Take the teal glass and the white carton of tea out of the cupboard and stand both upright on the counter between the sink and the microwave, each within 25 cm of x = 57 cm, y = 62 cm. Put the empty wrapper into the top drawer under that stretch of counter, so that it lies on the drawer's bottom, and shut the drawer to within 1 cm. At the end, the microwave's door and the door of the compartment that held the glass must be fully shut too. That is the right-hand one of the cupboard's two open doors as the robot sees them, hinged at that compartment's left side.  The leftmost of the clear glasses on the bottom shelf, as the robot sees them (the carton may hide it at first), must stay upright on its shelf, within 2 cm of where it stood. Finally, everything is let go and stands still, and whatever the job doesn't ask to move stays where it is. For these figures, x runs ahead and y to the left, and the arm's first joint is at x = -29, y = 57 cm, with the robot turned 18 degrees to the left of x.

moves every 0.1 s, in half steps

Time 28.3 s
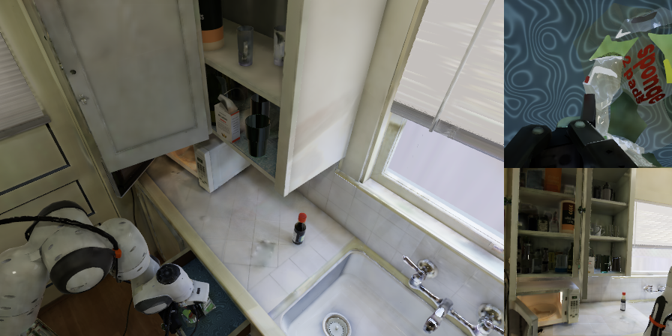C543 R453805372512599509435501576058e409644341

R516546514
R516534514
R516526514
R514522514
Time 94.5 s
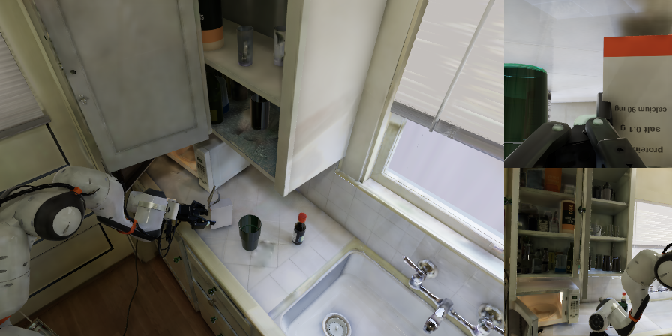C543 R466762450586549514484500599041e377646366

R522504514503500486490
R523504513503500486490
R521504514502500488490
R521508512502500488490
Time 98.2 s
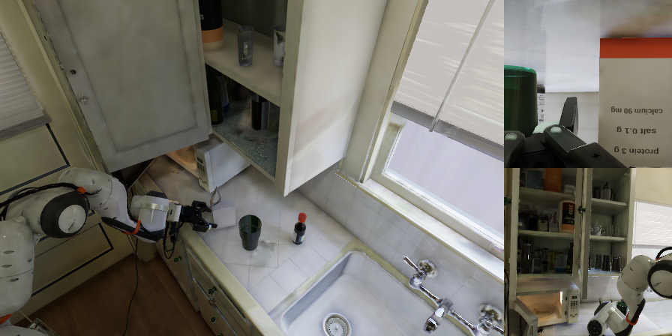C543 R469764452589543515483500599079e377651370

R498504493
R498502493
R499502496
hold
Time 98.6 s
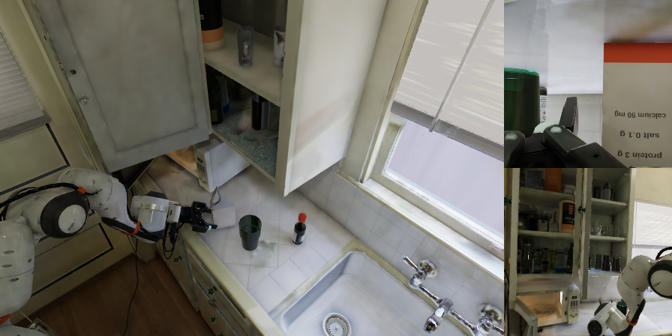C543 R469765452589544514484500599079e376651370

hold
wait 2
R472488494
R444478491
R420468486
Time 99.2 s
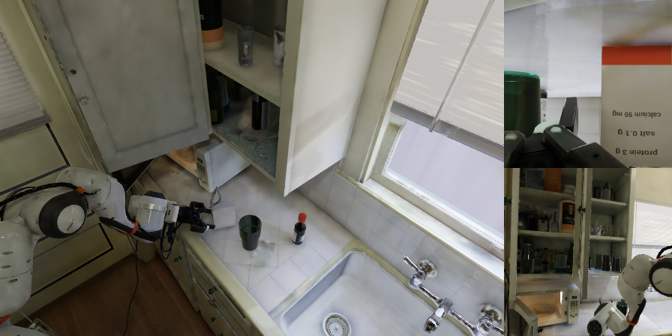C543 R465764452588545515484500599079e376650369

R429466485
R423466489499498496460
R419468494499496496460
R413470499499494496460
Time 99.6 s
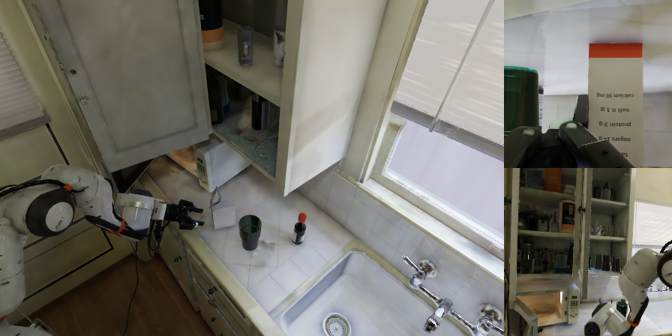C543 R453761452587546517481500598061e371644366

R432474499499496496460
R432478507499494496460
R430482517499490496460
R422484527499488496465
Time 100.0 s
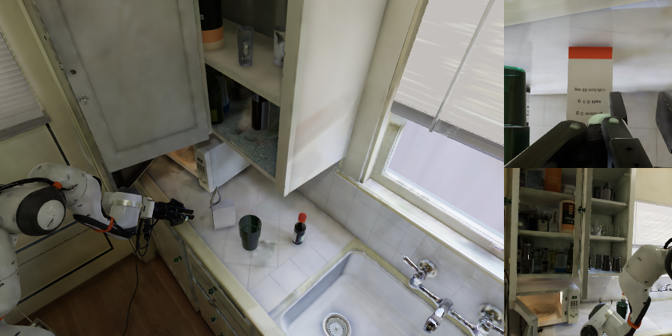C543 R441759454586547521476500597022e367641363

R439486523499490496474
R436486526499490496484
R434486530499488496494
R424486534501486496500
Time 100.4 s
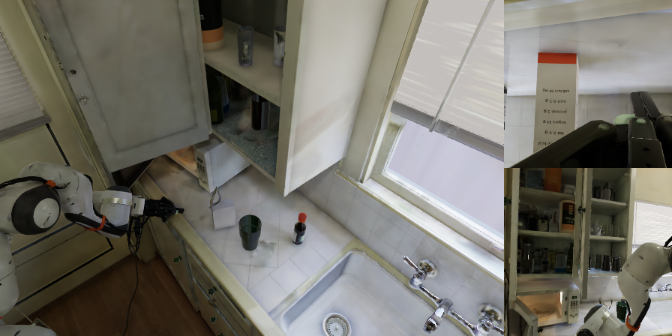C543 R430758459584548527470500595000e364640363

R439486527502490494500
R435486528502488494500
R432486529500488494500
R423484532500484494500
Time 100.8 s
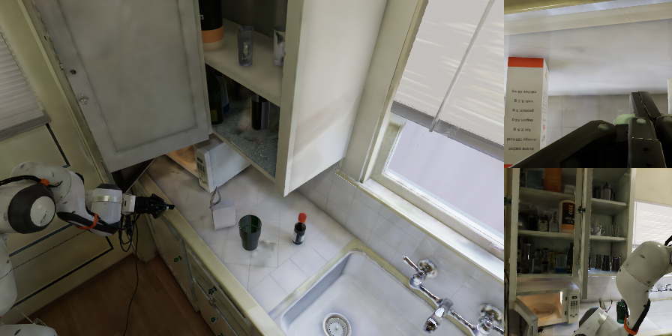C543 R421757463582548532464499593000e362639362

R438486525500488494500
R434484525502488494500
R432486524502486494500
R422486527502484494500
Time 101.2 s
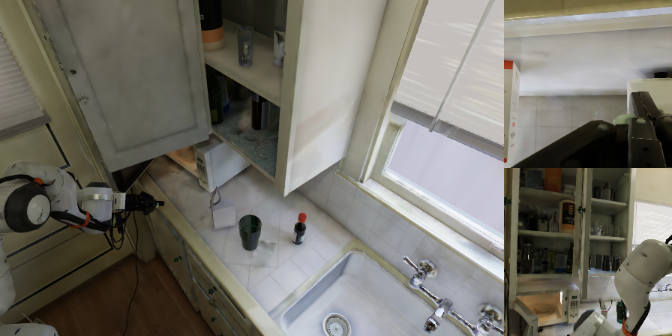C543 R408756467579549538457499590000e358639361

R437486522502488494500
R433486521503486492500
R429484519503486492500
R418484522503482492500
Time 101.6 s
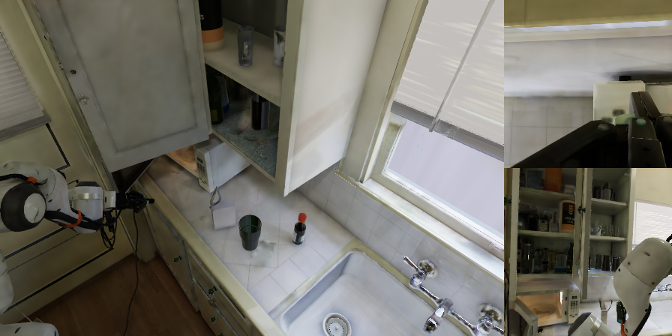C543 R398755470576549543451499587000e356638361

R434484519503486492500
R433484516505484491500
R429484515505484491500
R420486516505482491500
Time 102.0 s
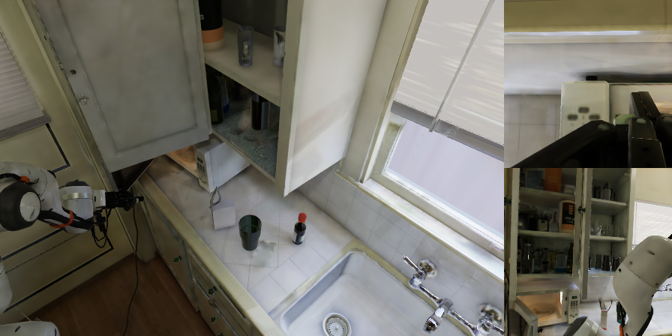C543 R384754472572549549444500583000e353638360

R434486512505486493500
R429486513505486491500
R427486514507484492500
R418484515507482492500
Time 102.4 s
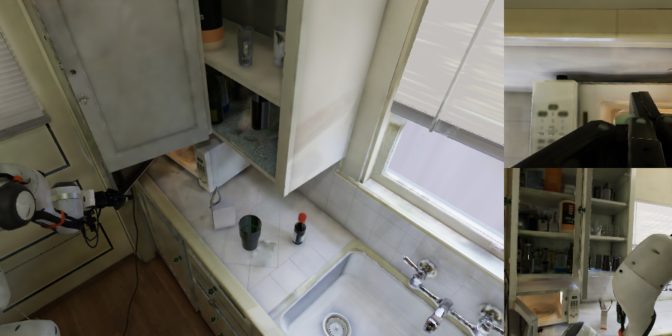C543 R372753474569548555438500578000e350637359

R434486512507486492500
R430486511506486494500
R425486514506484494500
R416486515507482492500
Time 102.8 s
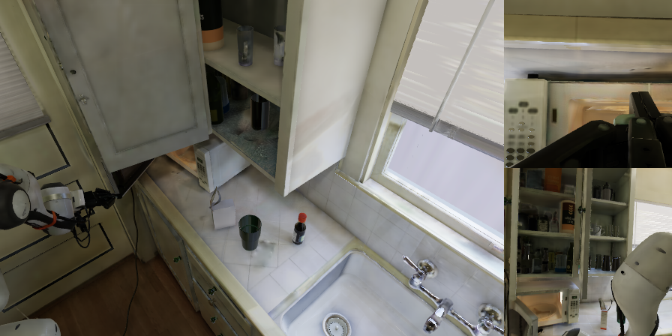C543 R360752475564547560432500573000e347637358

R433486514507486492500
R431486522507486492500
R427486533506484494500
R418486545506482494500
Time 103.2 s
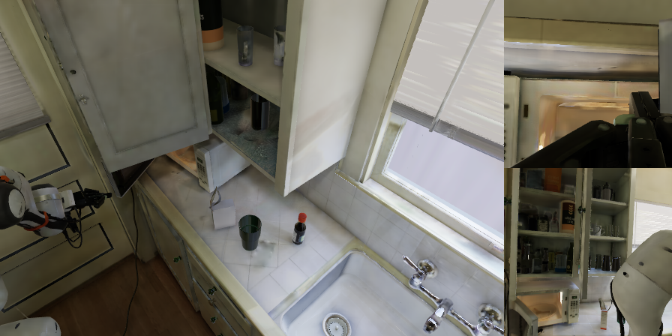C543 R349751476560546565427500568000e344637357

R436488543506486494500
R457494567506490494500
R474502591506494494500
R483508613506494494500
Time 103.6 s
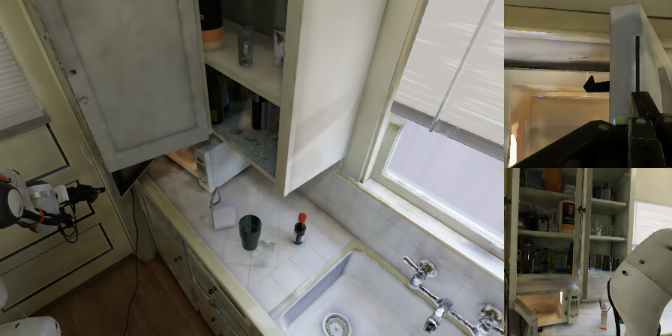C543 R342748480558545568424500565000e343638358

R488516600506496496500
R518520592506500496500
R544520584506502496500
R558516576506504496500
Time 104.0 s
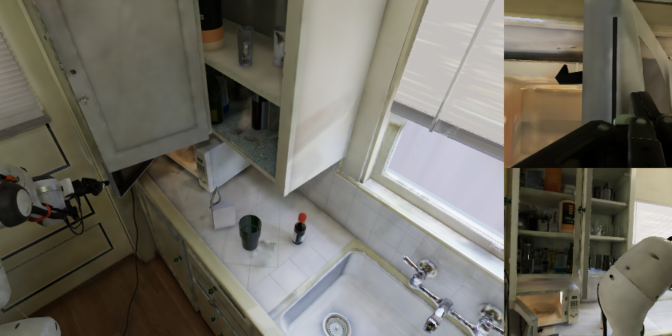C543 R345747491559543568424500566000e343643363

R572512553506504496500
R580510531506504496500
R582510514506502494500
R586508503508504494500
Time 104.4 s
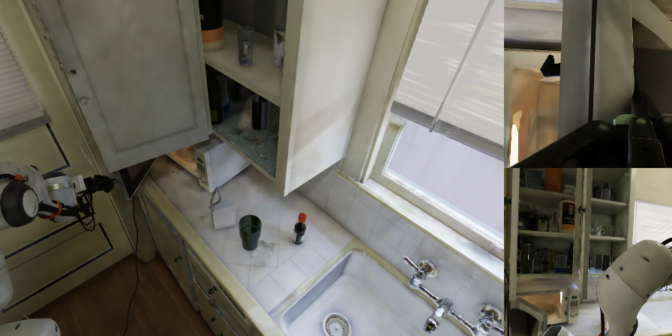C543 R358747494563540566427502569000e346644365

R587508493510504495500
R587506489510506497500
R589500487510506497500
R593494489512508496500
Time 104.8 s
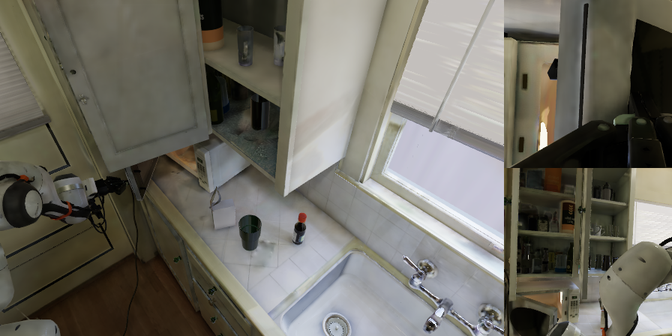C543 R369748492567538564430503571000e348644365

R593492491512508496500
R593490495512508496500
R594490500513508494500
R592490503513508494500
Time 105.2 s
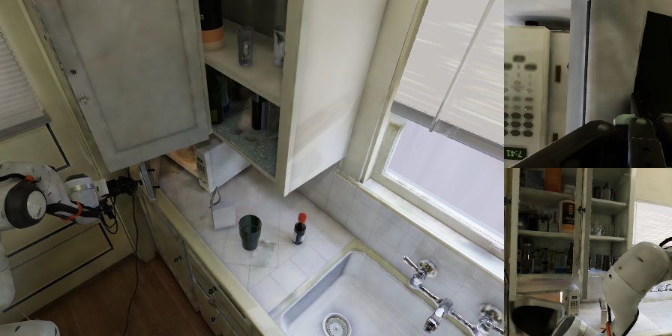C543 R386746490572534561435502576000e352644366

R593490508513508494500e523512513
R595490515512510491500
R593492520512510491500
R591492531514510490500
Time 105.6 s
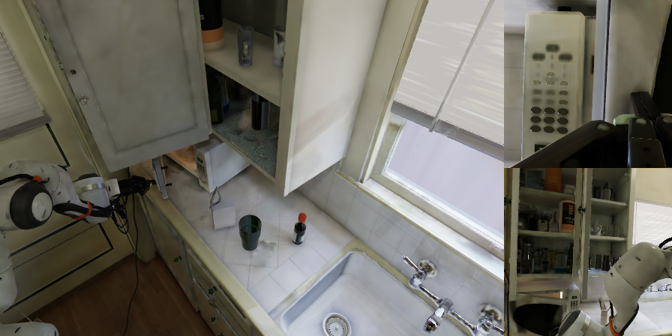C543 R400744489576531557440502580000e356644366

R591494541514508490500
R583498547512508490500
R583500553512508490500
R585500560513508488500
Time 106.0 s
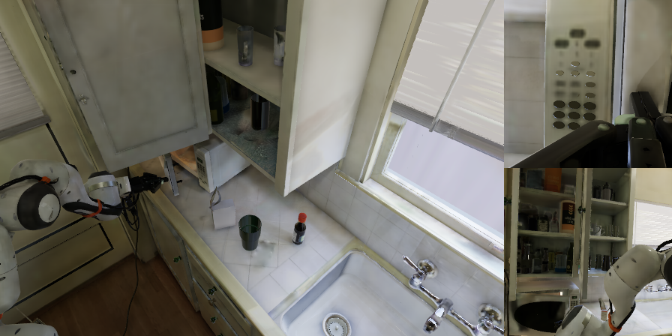C543 R413742491580528553445501583000e359646368

R570502559510506489500
R573502562511506487500
R573504564509506486500
R562504558508504488500
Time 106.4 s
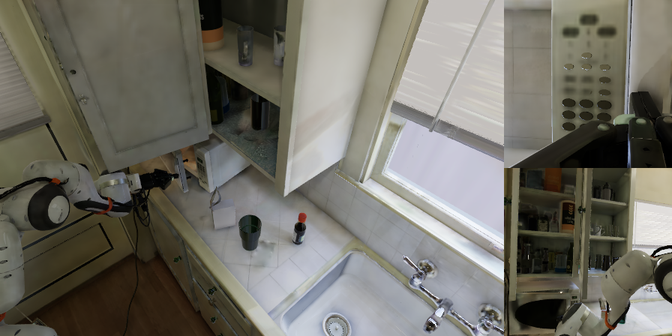C543 R424741496583524550448500586000e362651372

R557504561506504489500
R549506558505502491500
R536508553505500491500
R530510551505500493500
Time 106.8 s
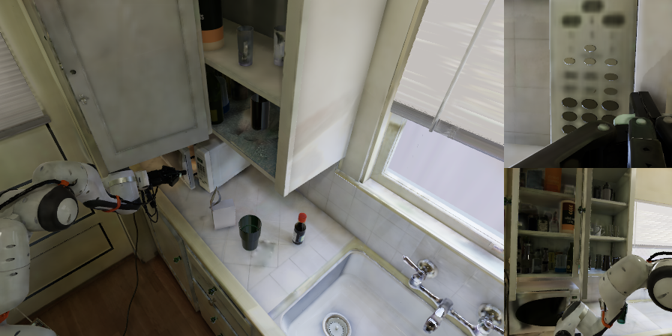C543 R431740500585520549450500587000e364656375

R525512549
R517512547
R514514543
R512514543
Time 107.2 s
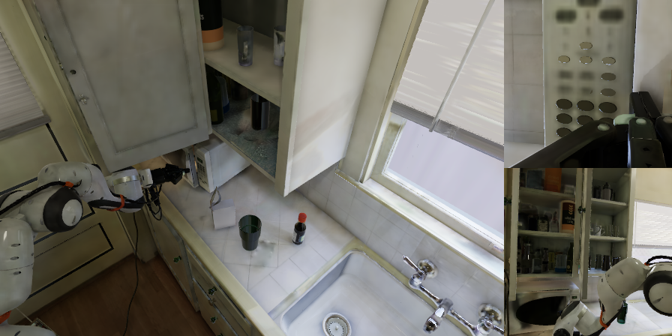C543 R434740503586519548451500587000e365659377

R510516538
R508516537
R507516534
R505516534
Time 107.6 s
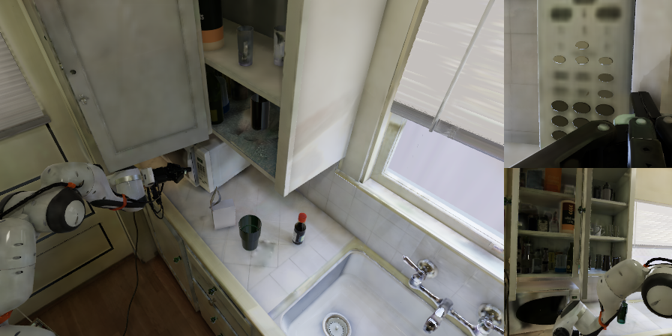C543 R435740505586519548451500587000e366660377

R505516534
R505516534
R507516534
R504516531
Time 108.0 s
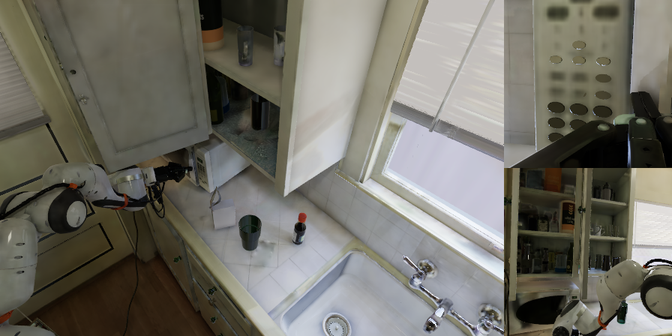C543 R436740506586519548451500587000e367662378

R503518529
R499518525
R498518525
R498516525
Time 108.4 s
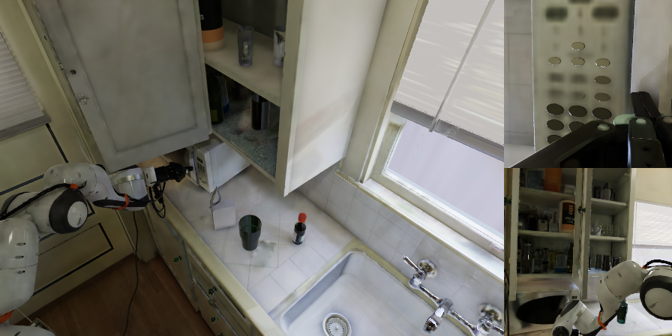C543 R437740506586519548451500587000e367662378

R498516525
R498512523
R500508517
R500502513
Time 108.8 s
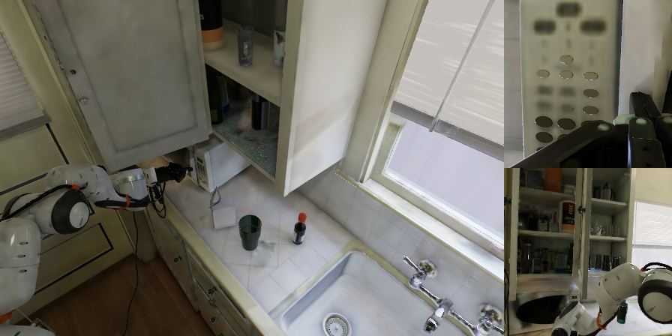C543 R436742508585519549450500587000e367665379

R503496510
R506494508
R506494506
R506494506
R506494506
R506494506
R506494506
R506494506
R506494506
R483490489
R460486471501502498500
R437482452
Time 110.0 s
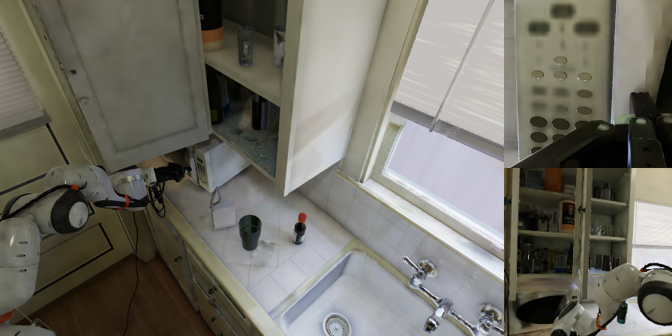C543 R434743509585519550449500586000e365665379

R440482447
R423454424503516497500
R410426408504526495500
R391406395505530493500
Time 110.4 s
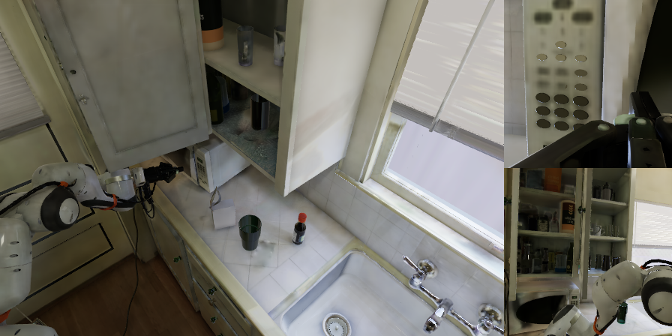C543 R424739505588517544455499589000e360661378

R409424410502522494500
R407422405499520496500
R410422396498516495500
R403414386498514495500
